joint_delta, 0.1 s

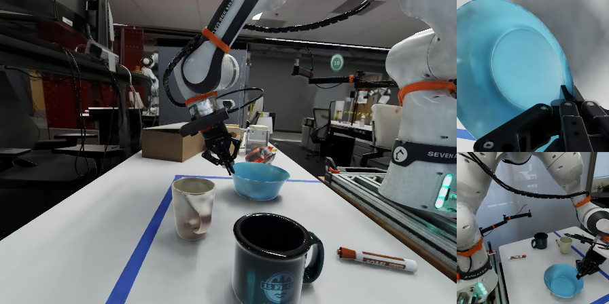R joints 7 33 -28 -118 14 120 75, 429 -169 60, -43 11 -90, 86 -25 -45, 4. Camera 500 466 258, -9 -97 -22, -100 8 6

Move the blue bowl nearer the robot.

R499495502486506510495501
